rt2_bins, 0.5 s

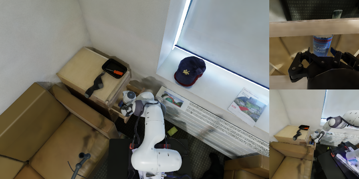R 584 219 -271, 14 21 -97, -84 55 0, 89. Camera -82 108 1365, 46 1 -89, 1 -100 0

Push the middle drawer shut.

0 102 101 180 129 128 131 0
